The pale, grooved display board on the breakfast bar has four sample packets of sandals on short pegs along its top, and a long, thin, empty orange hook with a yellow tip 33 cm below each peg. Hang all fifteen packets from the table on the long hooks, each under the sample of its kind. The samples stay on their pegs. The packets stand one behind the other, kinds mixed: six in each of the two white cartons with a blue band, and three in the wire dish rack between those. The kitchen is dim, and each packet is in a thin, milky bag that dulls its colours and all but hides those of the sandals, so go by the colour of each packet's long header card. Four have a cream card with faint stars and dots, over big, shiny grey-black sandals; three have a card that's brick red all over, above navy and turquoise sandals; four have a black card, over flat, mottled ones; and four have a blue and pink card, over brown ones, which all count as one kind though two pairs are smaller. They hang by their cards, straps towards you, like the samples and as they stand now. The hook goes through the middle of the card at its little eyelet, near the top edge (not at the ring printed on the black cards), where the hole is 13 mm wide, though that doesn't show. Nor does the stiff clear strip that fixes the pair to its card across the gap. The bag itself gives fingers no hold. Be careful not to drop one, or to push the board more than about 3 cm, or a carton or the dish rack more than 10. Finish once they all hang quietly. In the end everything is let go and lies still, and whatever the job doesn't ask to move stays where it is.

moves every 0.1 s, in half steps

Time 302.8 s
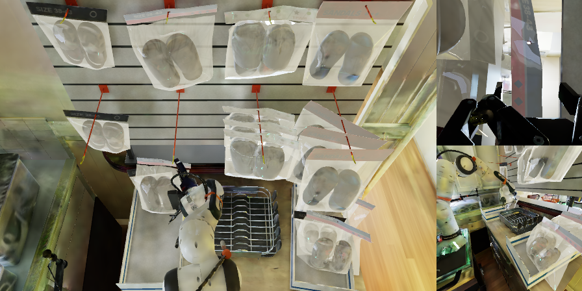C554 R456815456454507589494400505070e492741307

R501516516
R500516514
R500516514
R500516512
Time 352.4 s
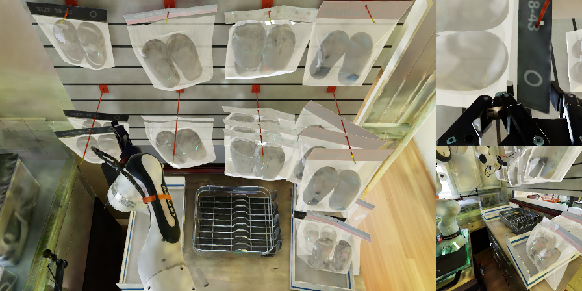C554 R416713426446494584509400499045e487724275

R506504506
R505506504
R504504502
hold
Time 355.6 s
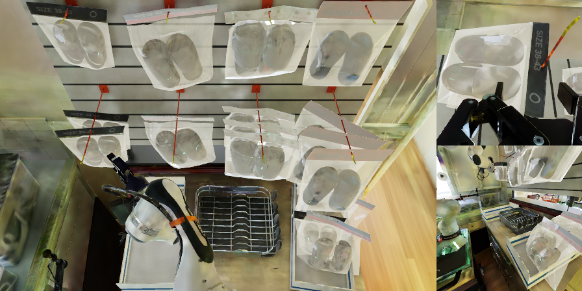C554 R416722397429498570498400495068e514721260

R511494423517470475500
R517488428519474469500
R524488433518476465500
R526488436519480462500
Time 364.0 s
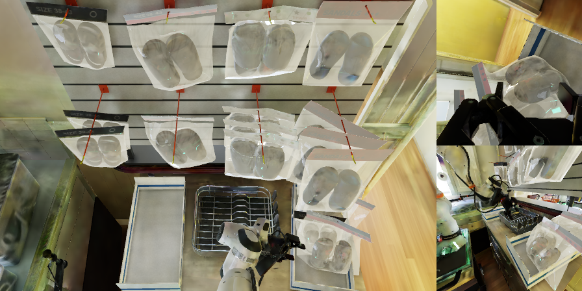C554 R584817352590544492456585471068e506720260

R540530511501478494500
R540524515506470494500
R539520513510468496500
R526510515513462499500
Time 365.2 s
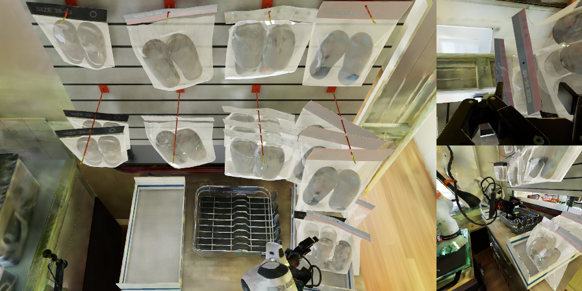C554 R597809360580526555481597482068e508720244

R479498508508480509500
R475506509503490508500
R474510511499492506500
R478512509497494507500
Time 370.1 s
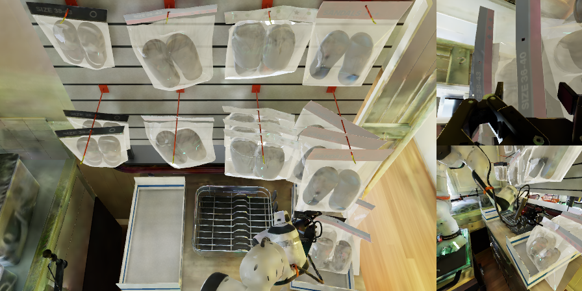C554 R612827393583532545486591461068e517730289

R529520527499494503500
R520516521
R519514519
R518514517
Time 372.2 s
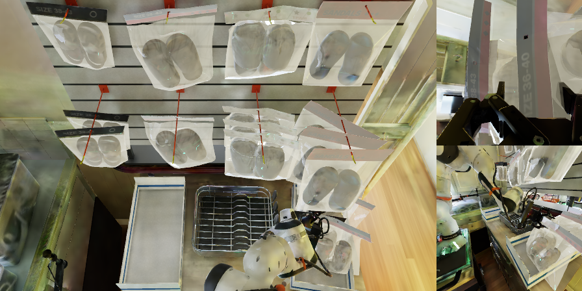C554 R618830397581533547486591460061e519734296

R499500498499500498460
R499500498500500500460
R501500497500500500460
R499500498500500500460
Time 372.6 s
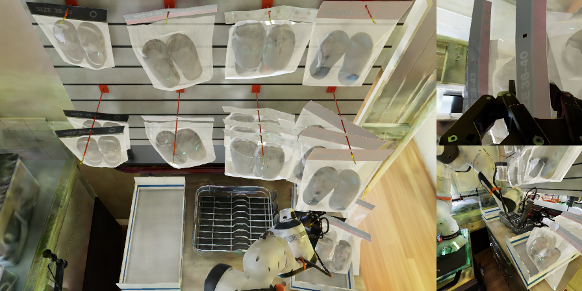C554 R618830397581533548486591460041e519734296

R499498498500500500460
R499498498500500500460
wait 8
R501482497
R500466496
R500438496
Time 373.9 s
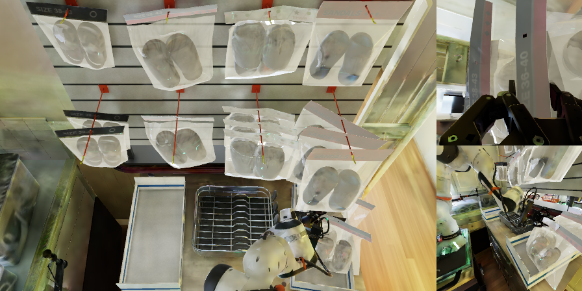C554 R618829397581533548486591460041e519734295

R499414494
R498398482501502497490
R498392471505502497490
R497392450511502495490
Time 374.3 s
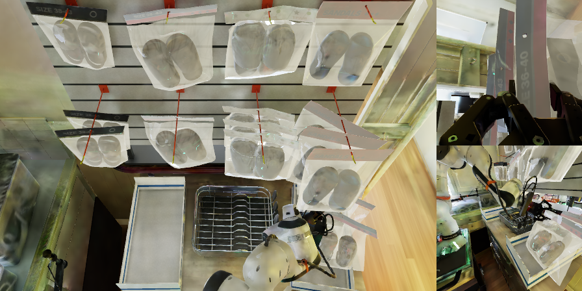C554 R619815396582530549487592464041e518729288

R494396430516502492490
R492394415521502489490
R491390407528504487490
R490386400532504487490
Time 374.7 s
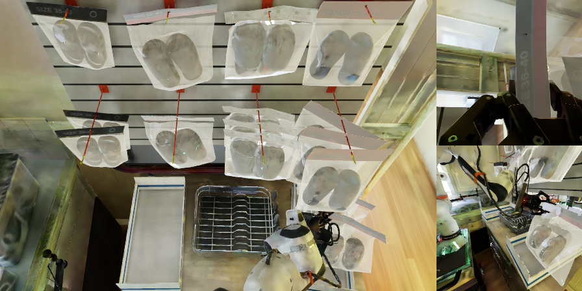C554 R619801386583522551491596473041e516724274

R489384399535504488490
R490382400536504487490
R491378402536504487490
R491370414530504488490
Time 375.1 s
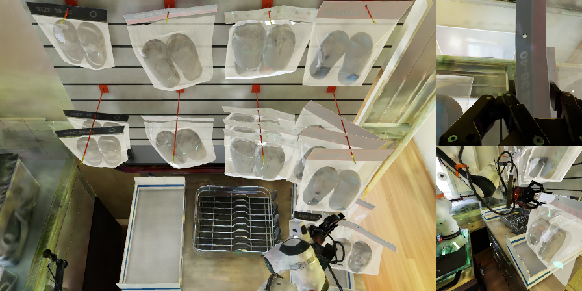C554 R619786374584510553495599489041e514721257

R491362425526502489490
R493348443520502490490
R495340458513500490490
R481346474505498492490
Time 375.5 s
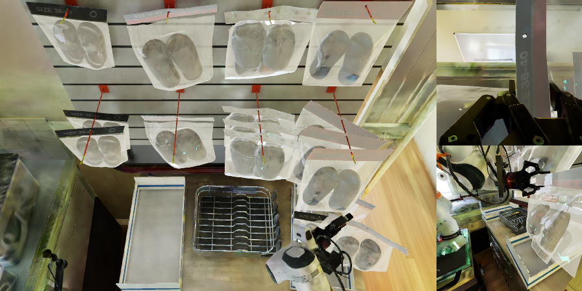C554 R618766367584501554498600501041e511721242

R472352485
R445372494498496497490
R422392499495494496490
R408426501495494496490
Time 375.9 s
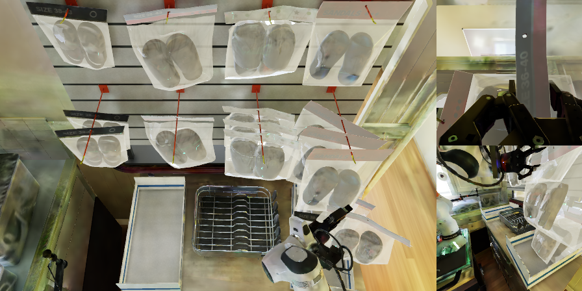C554 R610748367582500557499600502041e507722232

R405450498495494496490
R402470495494496499490
R430482490
R430484487496500498490
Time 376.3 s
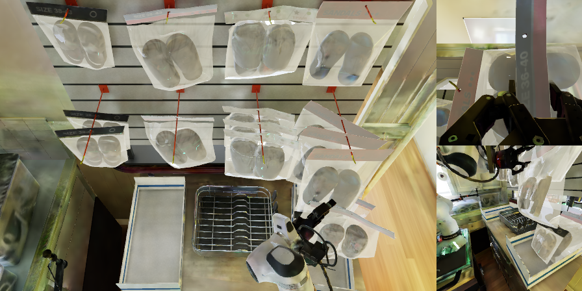C554 R596744369580500561498600502041e503724226

R428482486495498496490e478518453
R416480486495498496490
R432480486
R428478486497500495490
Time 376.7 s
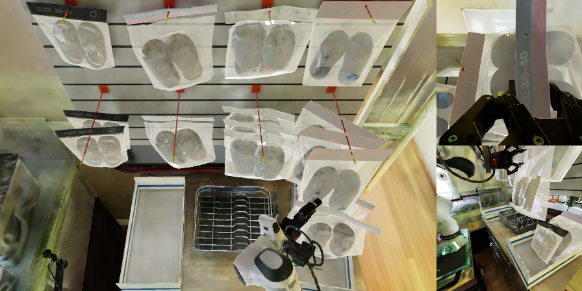C554 R584743369577501564498600501041e500726221

R426478487
R415478489497500495490
R433480490
R432480489499500494490
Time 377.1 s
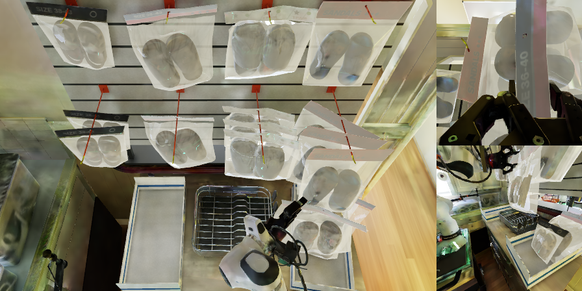C554 R572741369575501567498600501041e498728216

R427480489498502497490
R415480492498500497490
R431480491
R431480491497502495490
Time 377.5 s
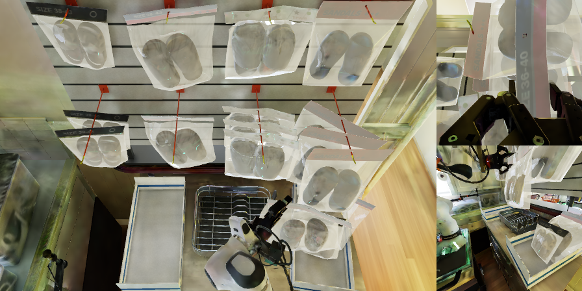C554 R560740370572500569498600501041e496730213

R428482491497502495490
R418480493497500495490
R434482492
R433482490498500497490
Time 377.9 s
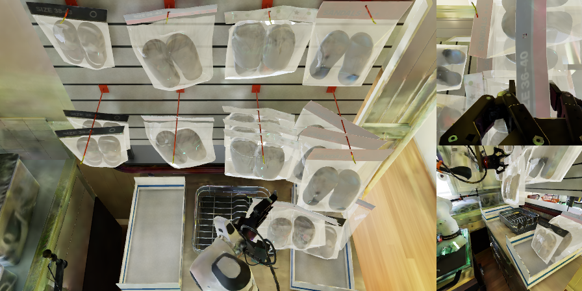C554 R548738370570500571499600502041e494732210

R428482491496500498490
R418482493496500498490
R434484492
R432484493497500495490
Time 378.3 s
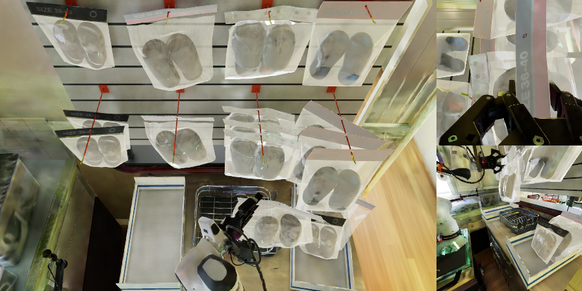C554 R536736371568500574498600502041e494734207

R430484494495500496490
R419484494495500496490
R435484494
R431484496495500496490e511502495
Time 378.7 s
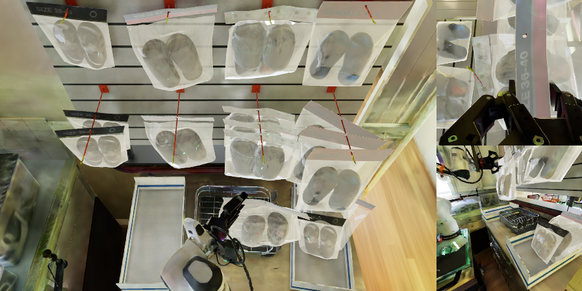C554 R524735371565499576499600502041e494735206

R428482498496500498490e513500499
R416480498496498498490
R432480500
R430476501495500496490
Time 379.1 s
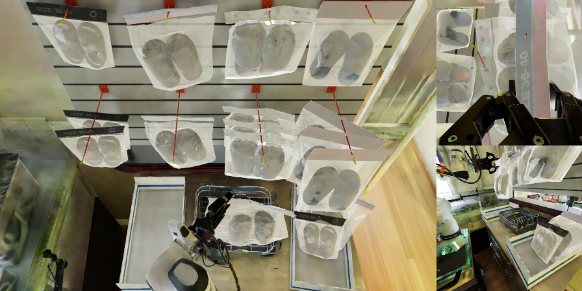C554 R512734371563499578499600502041e496735205

R427476503495500496490
R414474506495498496490
R430478508
R429480514494498499490
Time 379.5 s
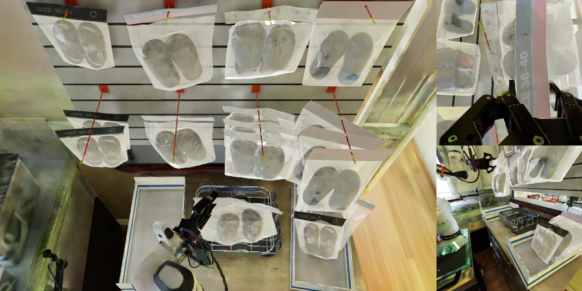C554 R501731370560498580499600503041e496735205

R423480517493498500490
R411478520492498498490
R426480518492500498490
R425480519493498497490
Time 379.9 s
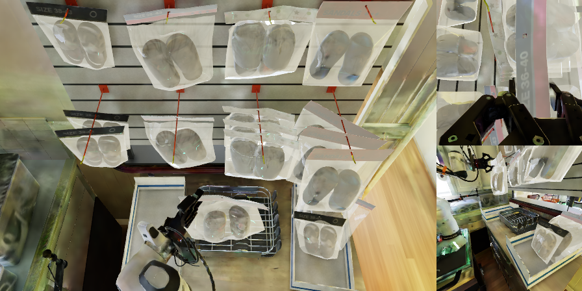C554 R489729371557498582499600503041e496734207

R421478521492498498490
R411476520492496498490e504472547
R426480518493498500490e504474545
R423480520493496500490
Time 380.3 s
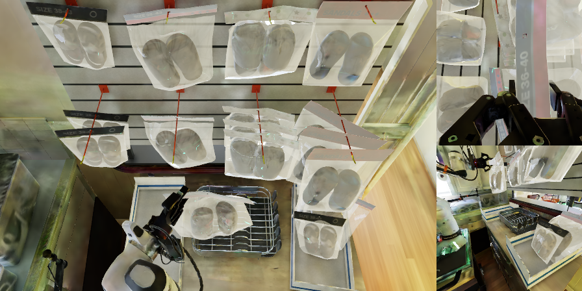C554 R478726372553497585499600504041e496732211

R419482522492496498490
R412480522492496498490
R426482521492498498490
R433484521492498498490
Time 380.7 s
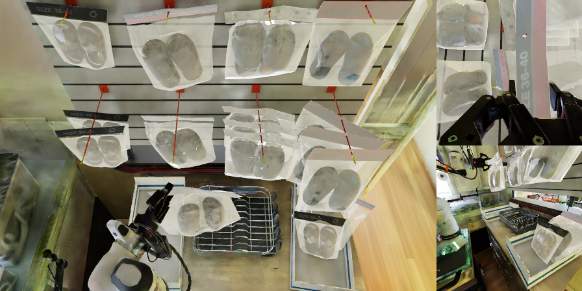C554 R467723374549497587500600504041e496729215

R442486520490500499490
R448488518490500499490
R453490515493500500490
R459492514493502500490
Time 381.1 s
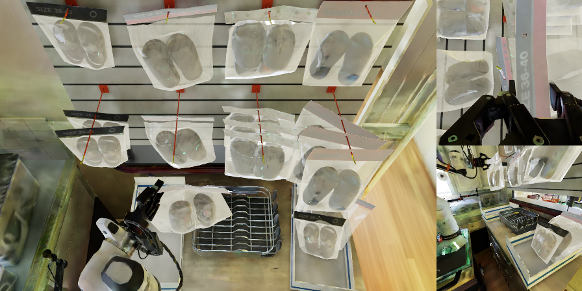C554 R460721375547497588500600504041e495728218

R466494514492502498490
R471496514492502498490
R474496511492502498490
R476496510493504500490
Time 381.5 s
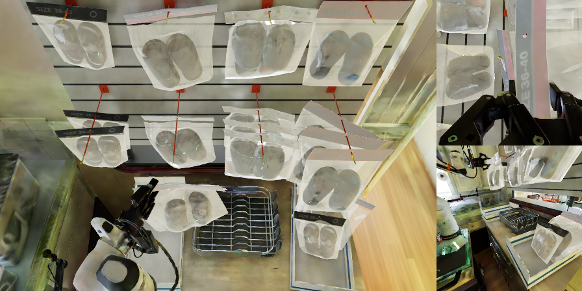C554 R456720376546497589500600504041e494727220

R476496510493504500490
R480496510492504498490
R485498510490504499490
R491500508490504499490
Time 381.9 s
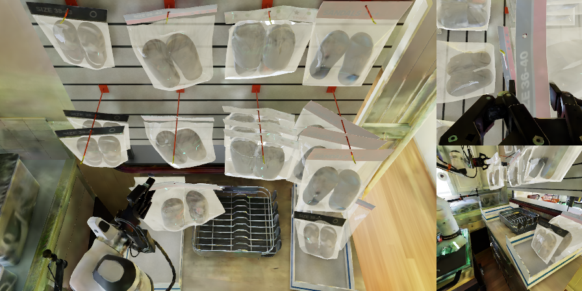C554 R454720376545497589500600504041e494727221

R495502508493504500490
R495502508493504500490
R495502508492504498490
R494502506493504500490
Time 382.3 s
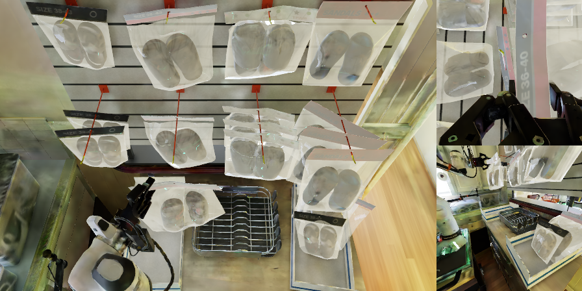C554 R453720376546499589500600502041e494726222

R496500505
R498500504
hold
hold
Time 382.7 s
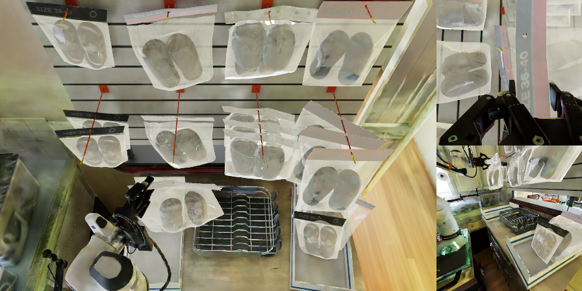C554 R453720377547501588499600500041e494726223

hold
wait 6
R499482506
R495466515
R491448527
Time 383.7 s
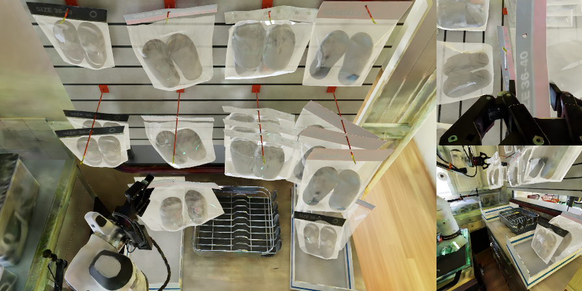C554 R453717377547500588500600501041e493725224

R485438540
R487454543
R492474543
R494490539
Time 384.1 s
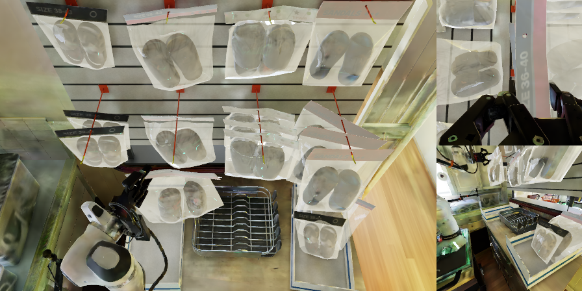C554 R452710381547499588499600501041e492724228

R496496531
R495498522
R495498515
R495498510
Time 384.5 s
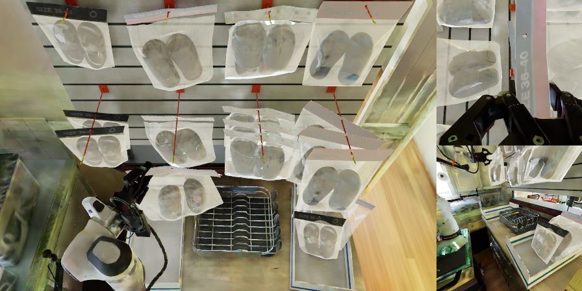C554 R452710384547501588499600500041e492723230

R495498510
R495498510
R496498509
R497498507
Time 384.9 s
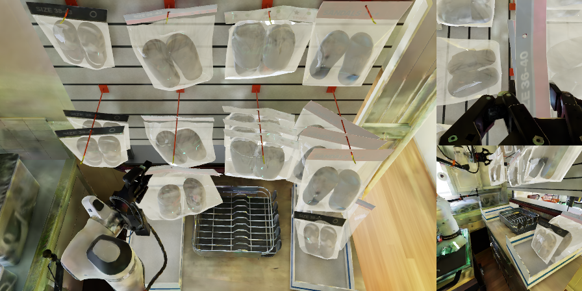C554 R452710385547501588499600499041e492723231

R498498504
hold
hold
hold
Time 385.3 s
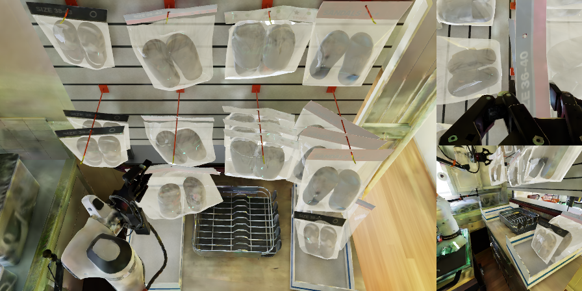C554 R452710385547500588500600500041e492723232

hold
R501500502
R503502508
R504502514
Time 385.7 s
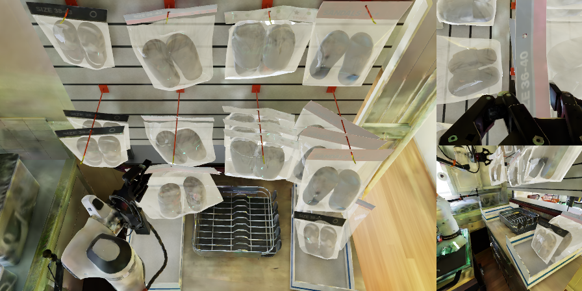C554 R452710385547500588500600500041e492723232

R506502520
R506502517
R507502519
R507502519
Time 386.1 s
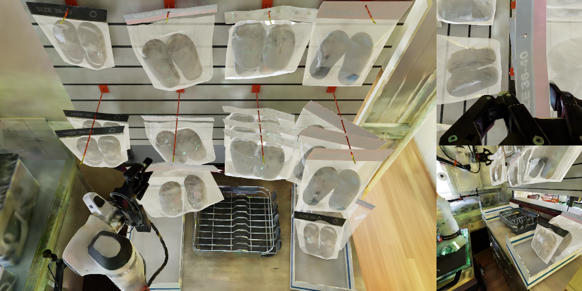C554 R452710387547500588501600499041e492723234

R506502517
R503504520
R501506521
R500506519
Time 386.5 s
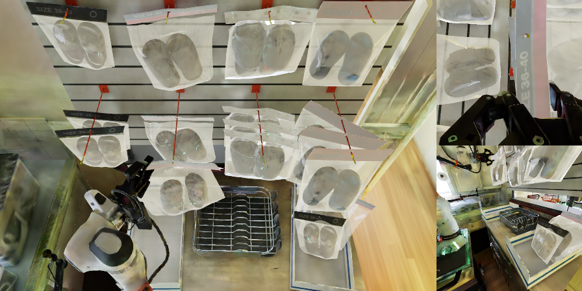C554 R453711390547500588501600499041e492722235

R500504514
R499502510
R499500506
hold
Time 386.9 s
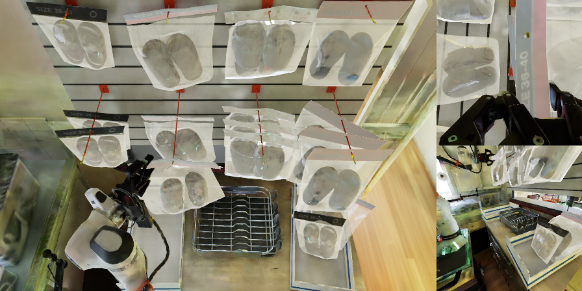C554 R453711391547500588501600499041e492722237

hold
hold
hold
hold
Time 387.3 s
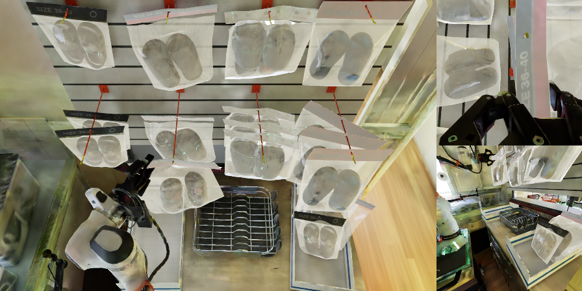C554 R453711391547500588499600500041e491722237

hold
hold
hold
hold
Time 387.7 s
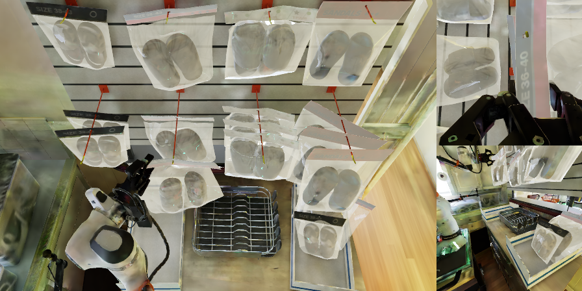C554 R452711391547500588499600500041e491722237

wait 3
R501502513
R503502527
R502502556500494500490
R499502581500490500490
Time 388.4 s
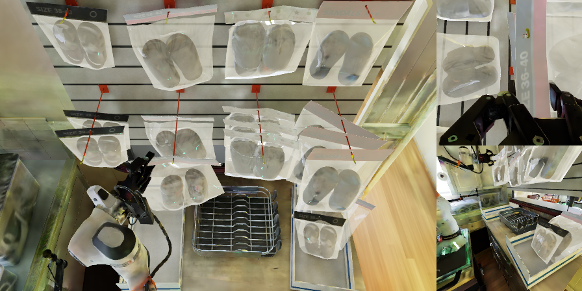C554 R453711395546499589500600501041e491722239

R499500569500492500490
R499500578498490501490
R496498580499488503490
R494494581499488503490
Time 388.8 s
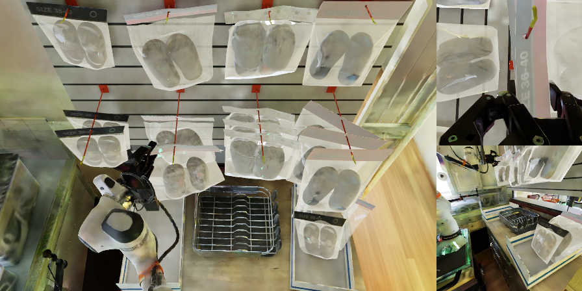C554 R453712406541499591501600500041e491721247

R497496578499488503490
R494496570499490503490
R494496558501492502490
R492496547501494502490
